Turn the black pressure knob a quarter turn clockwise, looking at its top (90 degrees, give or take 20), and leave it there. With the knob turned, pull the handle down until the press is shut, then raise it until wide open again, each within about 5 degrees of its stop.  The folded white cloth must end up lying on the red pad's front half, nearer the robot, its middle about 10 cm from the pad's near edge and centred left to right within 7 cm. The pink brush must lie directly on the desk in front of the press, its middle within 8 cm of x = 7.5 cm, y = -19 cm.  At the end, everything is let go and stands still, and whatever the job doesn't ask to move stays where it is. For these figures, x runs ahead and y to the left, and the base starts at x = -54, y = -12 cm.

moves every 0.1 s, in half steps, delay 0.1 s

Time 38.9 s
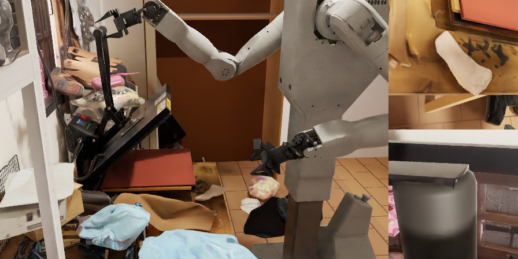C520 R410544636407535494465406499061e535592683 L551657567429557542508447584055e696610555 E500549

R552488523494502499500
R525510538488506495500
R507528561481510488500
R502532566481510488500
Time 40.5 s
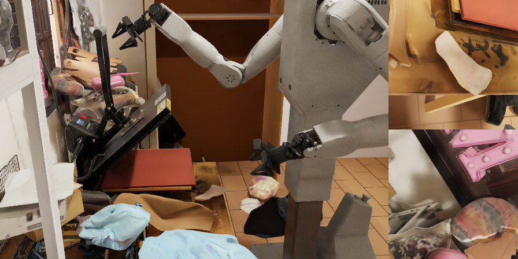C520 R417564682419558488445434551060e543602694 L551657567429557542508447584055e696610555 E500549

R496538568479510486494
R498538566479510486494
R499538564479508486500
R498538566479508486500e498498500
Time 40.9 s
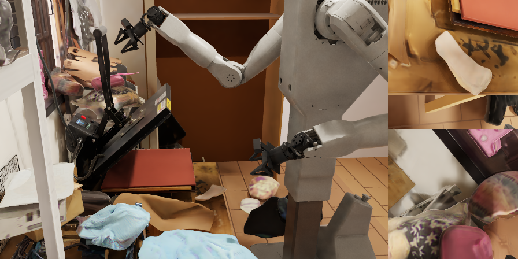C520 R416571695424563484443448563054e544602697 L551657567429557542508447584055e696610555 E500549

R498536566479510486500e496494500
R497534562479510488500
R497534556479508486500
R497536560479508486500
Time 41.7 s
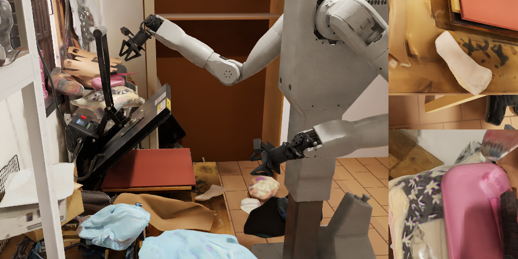C520 R416586721434570472445480581050e541598702 L551657567429557542508447584055e696610555 E500549

R497516540487506493500e488484503
R495510530490504495500
R496512526490504495500
R498514528491504493500
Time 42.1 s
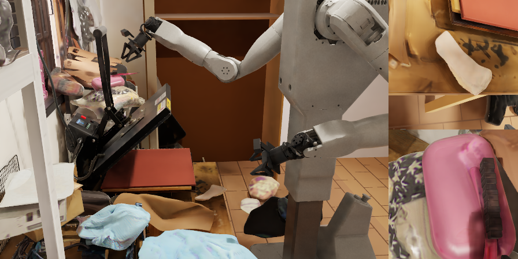C520 R416589729437571469447490584049e540596704 L551657567429557542508447584055e696610555 E500549

R500512526492504495500
R500508524494504496500
R498504520494504497500
R499504516494502497500
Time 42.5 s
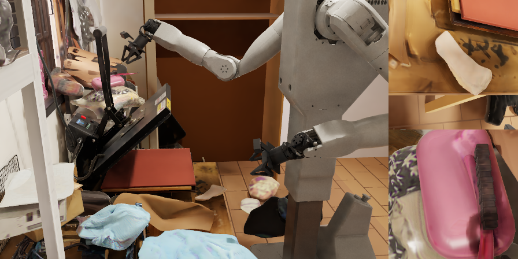C520 R416592732439572467448495585049e539594706 L551657567429557542508447584055e696610555 E500549

R499504516494502497500
R499506516494502497500e490488495
R499504516496504498500e490490495
R497500506
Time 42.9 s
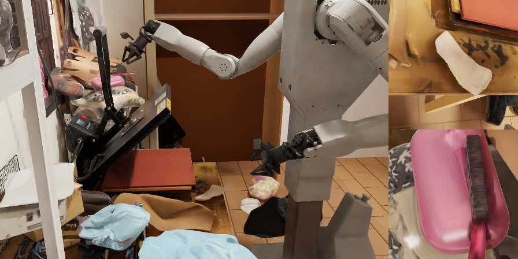C520 R416593738439571465451500587049e538593707 L551657567429557542508447584055e696610555 E500549

R498500496
R499500494
R498500496
hold
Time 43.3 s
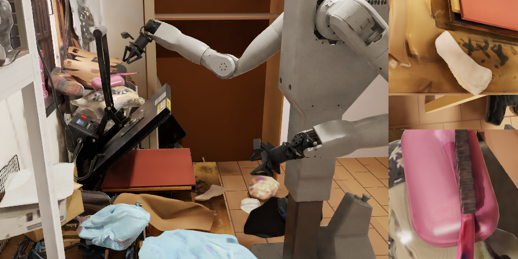C520 R416593737439571466450500587049e537592707 L551657567429557542508447584055e696610555 E500549

hold
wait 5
R476518494498496500500
R455536486
R459534488500496500500
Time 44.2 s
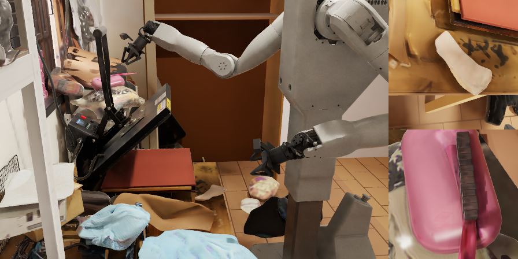C520 R412597736440572465449500586049e536590706 L551657567429557542508447584055e696610555 E500549

R465526485500494500500
R466524493
R468524493
R480514496
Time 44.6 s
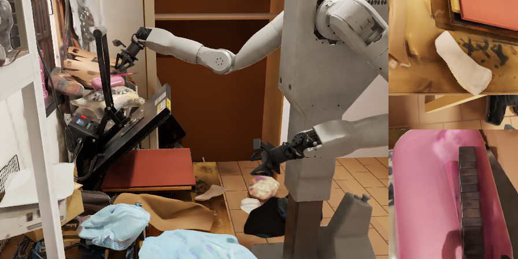C520 R405602732441572463447500585049e533586705 L551657567429557542508447584055e696610555 E500549

R490514499
R494516501
R498520504
R500514502
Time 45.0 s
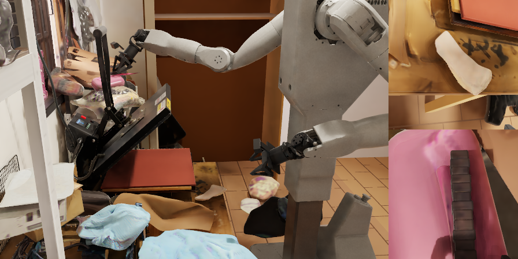C520 R404605732441572463447500585049e532584705 L551657567429557542508447584055e696610555 E500549

R498512502
R498514502
R498518502
R498516500
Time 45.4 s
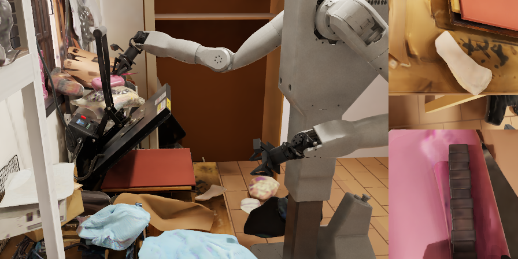C520 R403607732441572463447500585049e532584705 L551657567429557542508447584055e696610555 E500549

R498512500
R500506500500498500494
R500504500500498500494
R502506502500500500488
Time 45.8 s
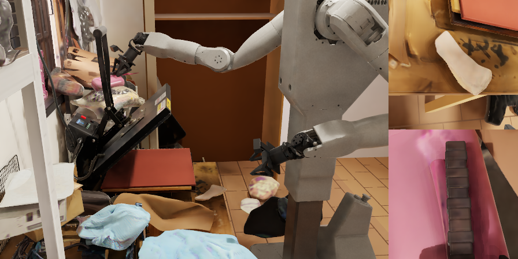C520 R403608732441571463447499585044e531584705 L551657567429557542508447584055e696610555 E500549

R502504502500500500488
R502502502500500500488
R502502502500500500488
R502504500500500500488
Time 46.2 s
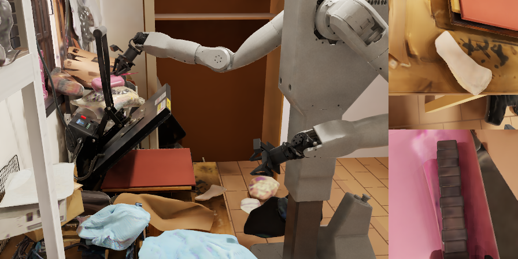C520 R402607732440571463447499585028e531584705 L551657567429557542508447584055e696610555 E500549

R500504500500500500488
R500504500500500500488
R500502500500500500494
R500502500500500500494
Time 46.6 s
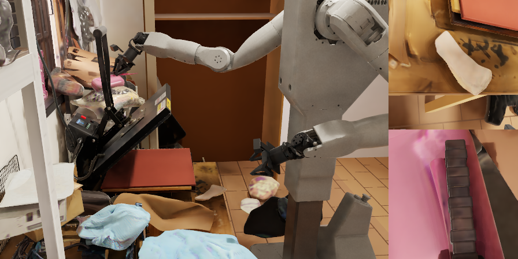C520 R402607732440571462447500585023e531584705 L551657567429557542508447584055e696610555 E500549

R500502500500500500494
R500502500500500500504
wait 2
R512468503
R522436506
R541428510500500500500
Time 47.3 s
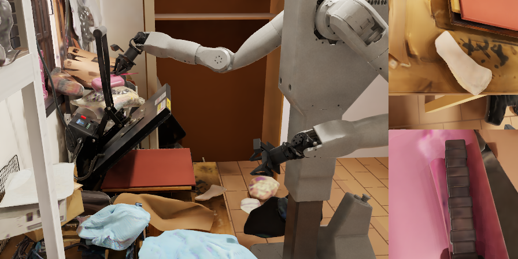C520 R405605732441571461446502584023e533586705 L551657567429557542508447584055e696610555 E500549

R558436507
R570460506502498502500
R576490506
R578508503502498500500
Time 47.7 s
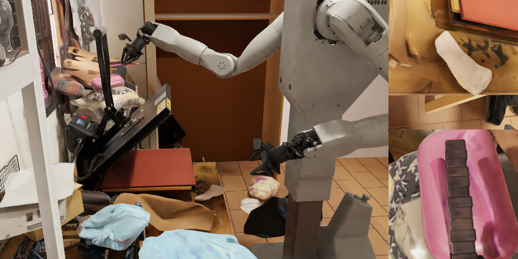C520 R417595732441570460444501583023e538593705 L551657567429557542508447584055e696610555 E500549

R548504500
R546496502e538538521
R558488499500498502500e546542528
R576484502
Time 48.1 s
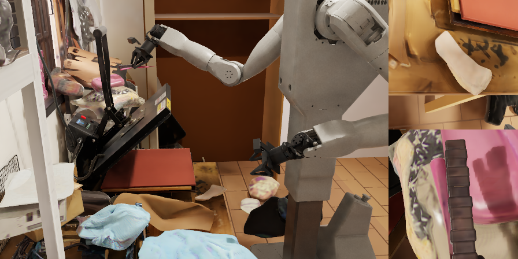C520 R428595729442570458442501582023e547603707 L551657567429557542508447584055e696610555 E500549

R553500511
R552502506502500498500
R562498499502496500500
R574486498e561538537
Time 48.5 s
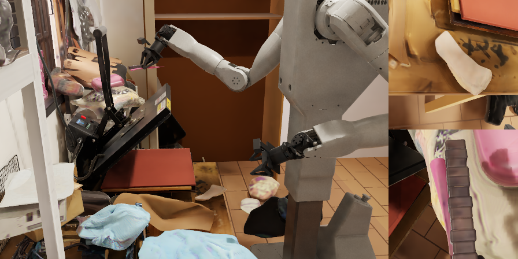C520 R441597730444571458441501581023e556610711 L551657567429557542508447584055e696610555 E500549

R548492502e547526538
R553502509502500498500
R564502501
R575488492502496502500
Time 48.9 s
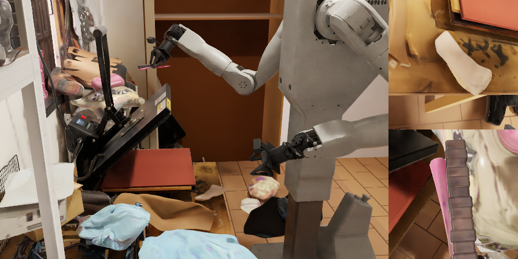C520 R452597731444571458441501581023e566616716 L551657567429557542508447584055e696610555 E500549

R549492496e551518542
R549506496500498500500e558518547
R562508497504496500500
R567504488
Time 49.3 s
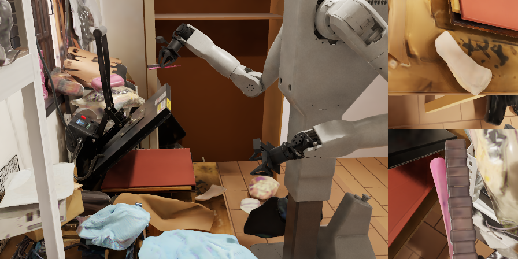C520 R463597730444571457439500579023e576620721 L551657567429557542508447584055e696610555 E500549

R562518475500494500500
R559526467498494500500e574522524
R551524466498492500500e572516530
R549536472504494498500
